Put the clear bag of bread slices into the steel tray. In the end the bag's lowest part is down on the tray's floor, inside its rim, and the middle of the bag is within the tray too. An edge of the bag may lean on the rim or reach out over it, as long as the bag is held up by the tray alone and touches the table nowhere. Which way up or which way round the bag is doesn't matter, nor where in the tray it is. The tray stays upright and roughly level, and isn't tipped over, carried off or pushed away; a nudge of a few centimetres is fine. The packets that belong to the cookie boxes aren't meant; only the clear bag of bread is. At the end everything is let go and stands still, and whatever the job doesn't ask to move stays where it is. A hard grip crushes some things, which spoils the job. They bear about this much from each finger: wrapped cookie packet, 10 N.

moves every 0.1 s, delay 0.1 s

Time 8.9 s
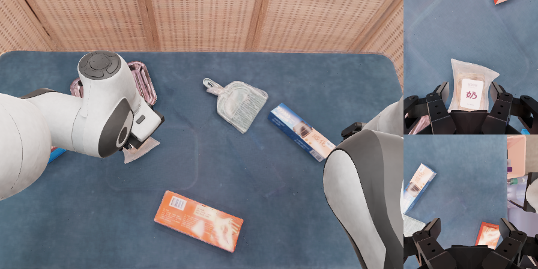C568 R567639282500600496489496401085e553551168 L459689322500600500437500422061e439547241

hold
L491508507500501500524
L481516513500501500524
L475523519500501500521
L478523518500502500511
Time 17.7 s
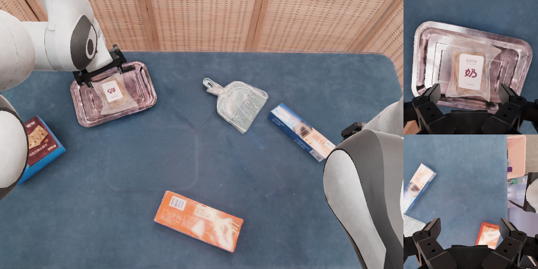C568 R567639282500600496489496401085e553551168 L432691368500600500415500448085e432563270

hold
hold
hold
hold
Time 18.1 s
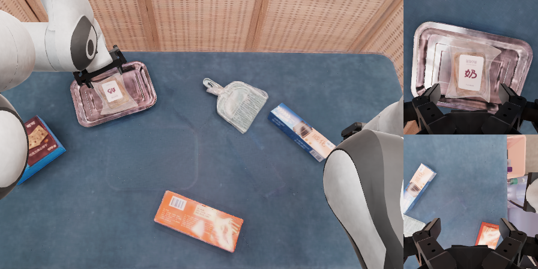C568 R567639282500600496489496401085e553551168 L432691368500600500415500448085e432563271

hold
hold
hold
hold
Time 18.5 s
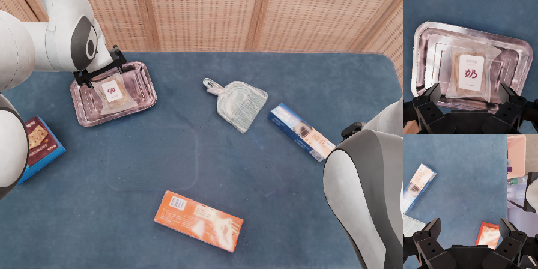C568 R567639282500600496489496401085e553551168 L432692368500600500415500448085e432563271

hold
hold
hold
hold
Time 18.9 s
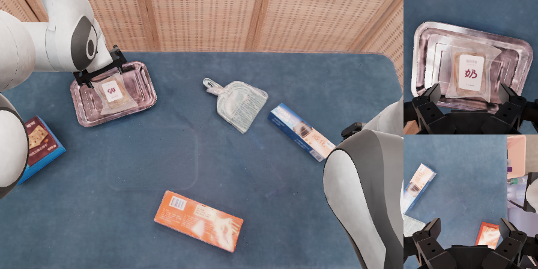C568 R567639282500600496489496401085e553551168 L432692368500600500415500448085e432563271

done
